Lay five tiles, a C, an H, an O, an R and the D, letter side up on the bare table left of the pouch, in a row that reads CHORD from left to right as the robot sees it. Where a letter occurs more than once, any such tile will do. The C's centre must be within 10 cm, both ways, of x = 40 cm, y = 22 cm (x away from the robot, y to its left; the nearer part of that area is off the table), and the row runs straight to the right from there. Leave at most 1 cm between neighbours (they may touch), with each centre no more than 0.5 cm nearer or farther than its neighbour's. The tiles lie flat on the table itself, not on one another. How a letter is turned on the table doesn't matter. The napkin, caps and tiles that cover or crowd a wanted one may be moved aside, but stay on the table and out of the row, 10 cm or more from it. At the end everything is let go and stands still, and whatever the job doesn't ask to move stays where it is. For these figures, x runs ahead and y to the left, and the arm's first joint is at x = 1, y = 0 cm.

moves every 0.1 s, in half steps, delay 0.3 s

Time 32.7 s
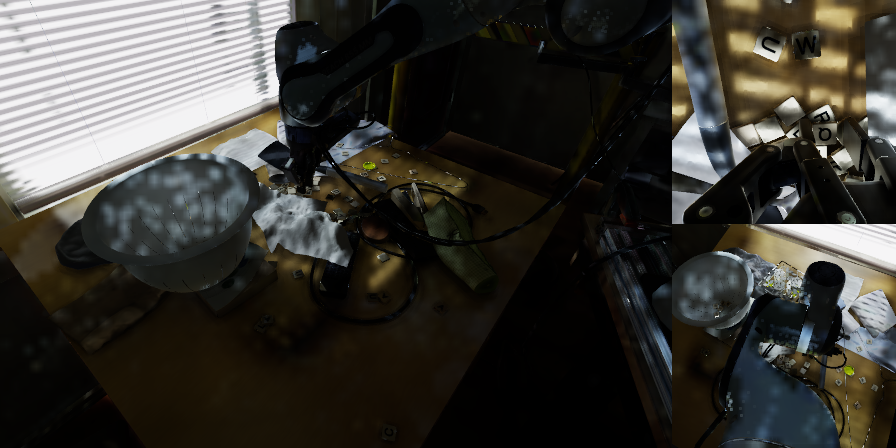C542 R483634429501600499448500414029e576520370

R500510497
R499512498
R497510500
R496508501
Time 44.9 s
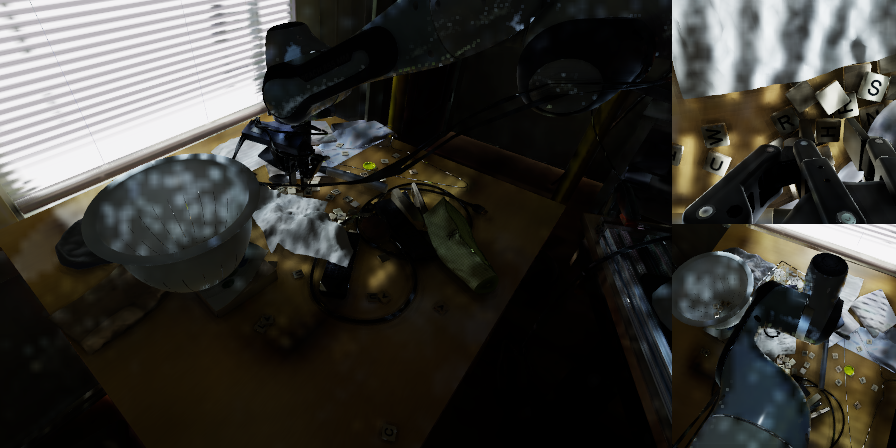C542 R479636433501600500413501549029e571532367

hold
hold
hold
hold
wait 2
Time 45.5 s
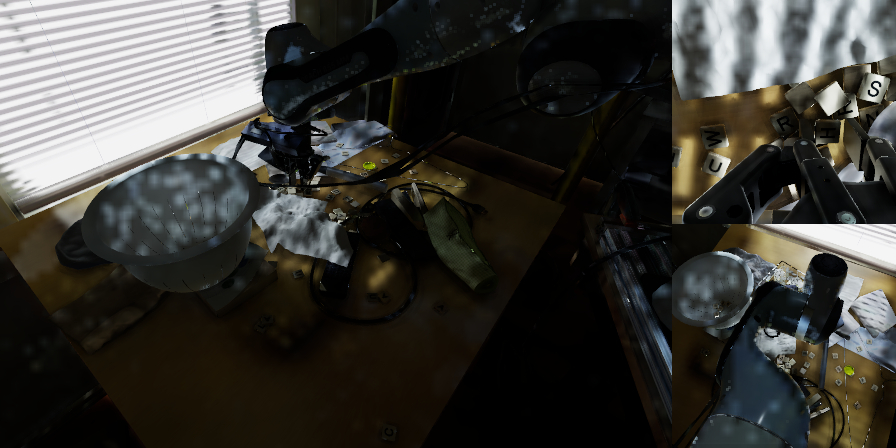C542 R478636433501600500413501549029e571533367

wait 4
R499500498498500501471
R500500500500500503471
R500500500500500503474
R500500500501500502483
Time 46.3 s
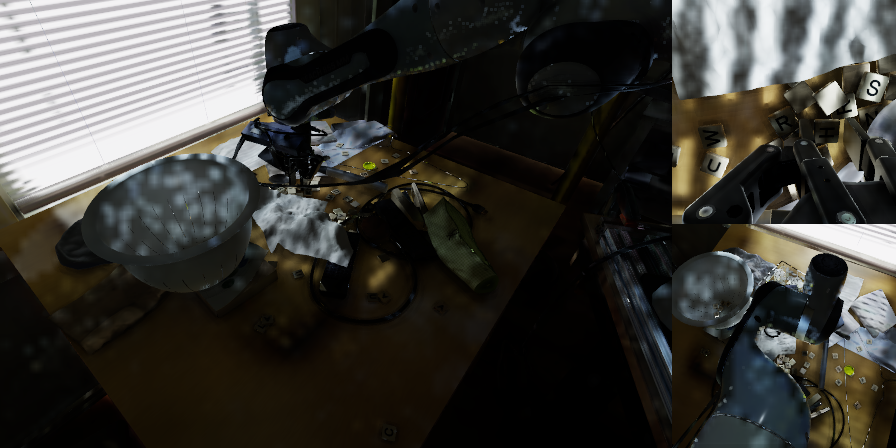C542 R478636433501600500413501549028e571533367

R502500499500500500483
R502500499500500500483
hold
hold
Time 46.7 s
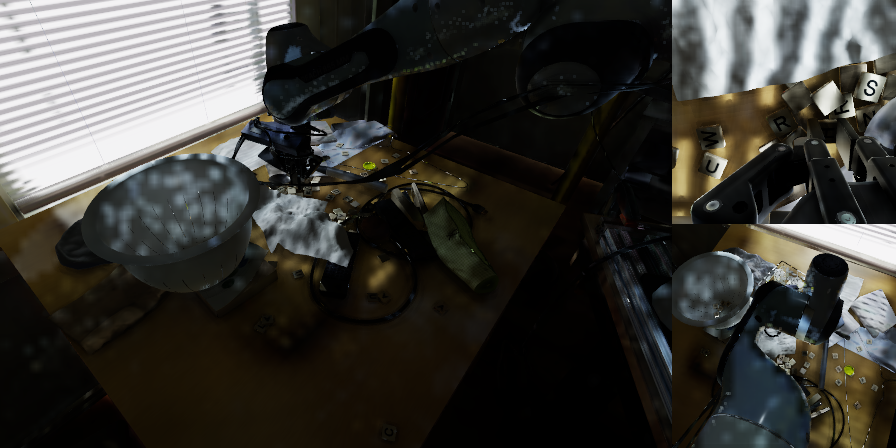C542 R478636434500600500413500549017e571533367

hold
hold
hold
hold
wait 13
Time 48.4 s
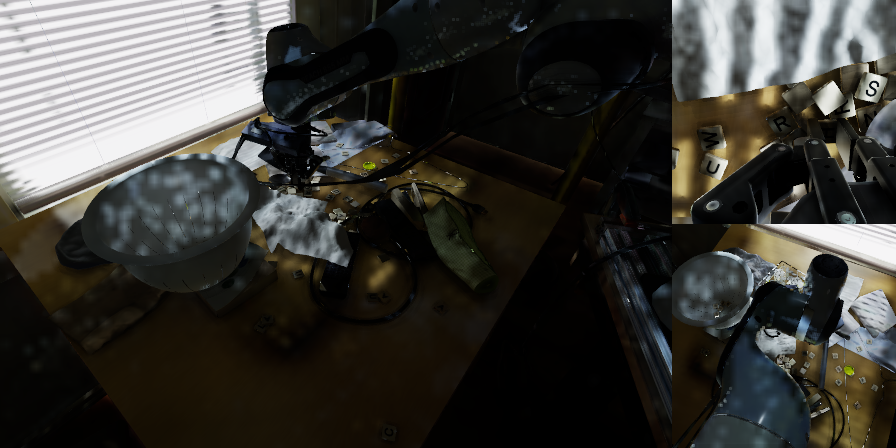C542 R478636433500600500413500549017e571533367

hold
R500488500
R500476500
R500444500
R502416499
R511388478
R522370458
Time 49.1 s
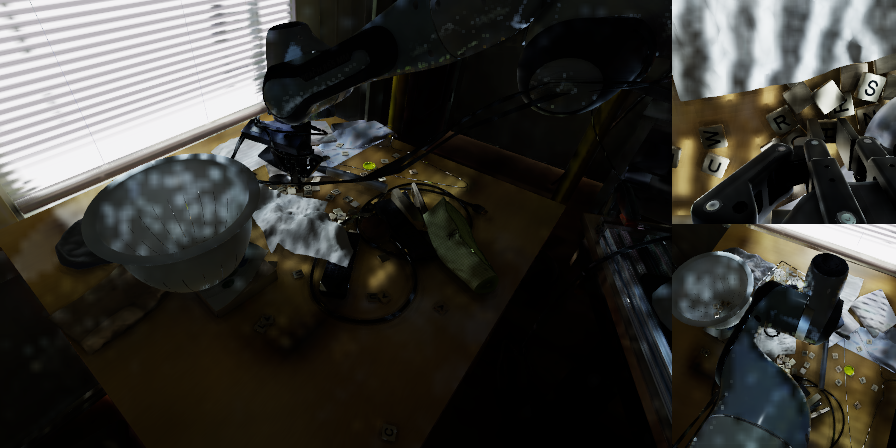C542 R478635433500600500413500549017e571531367

R541380417498496494490
R557398383499494493490
R573436349499490493490
R581466334502490493490
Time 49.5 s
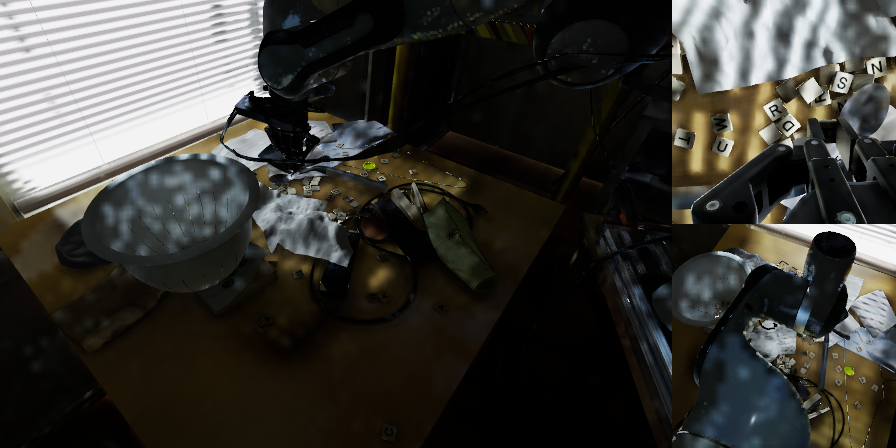C542 R476618430497600500413497549017e573518362

R588486327503490495490
R592494328503490495490
R590492332505490496490
R587488338506490498490
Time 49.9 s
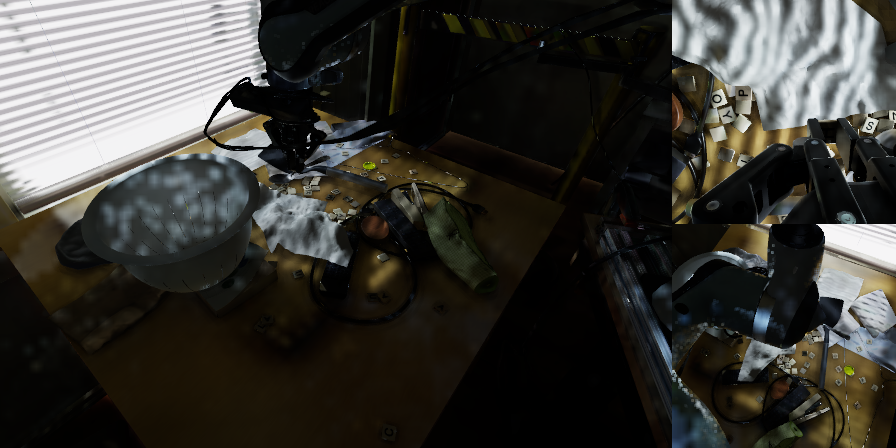C542 R481610409498600498411499545017e577501351

R580484343504490499490
R576482344506492501490
R570482346506492501490
R566482347506492501490
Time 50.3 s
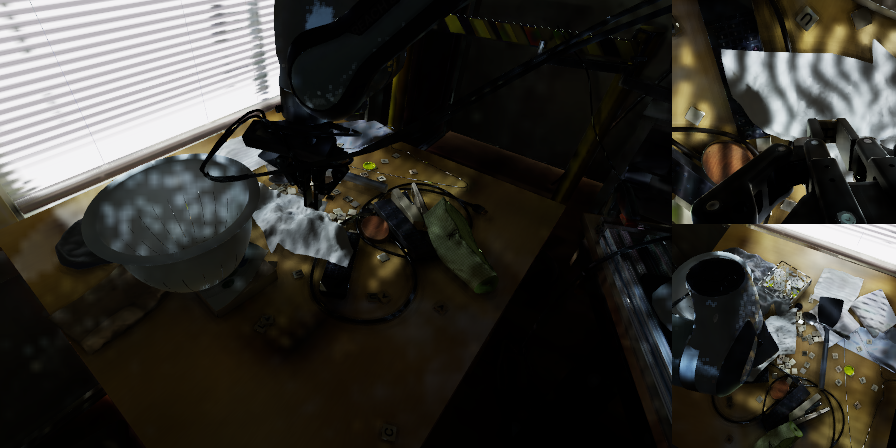C542 R492612377500600498408501538017e586486337

R561482348504492502490
R557482349505492503490
R553484350505492503490
R550484350505492503490
